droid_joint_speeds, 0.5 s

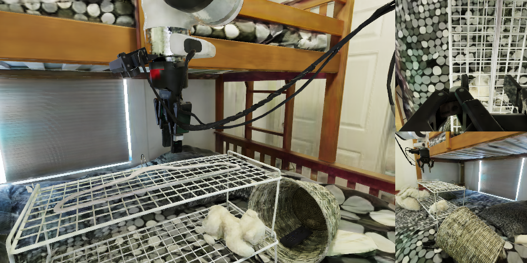R joints 4 7 34 -89 -6 95 131, 490 343 469, 0 0 -100, 100 -5 0, 49. Camera 82 521 593, 84 -50 -21, -51 -86 -1

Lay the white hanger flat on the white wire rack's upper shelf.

[0.01, 0.01, 0.00, 0.01, 0.00, 0.00, 0.00, 0.45]
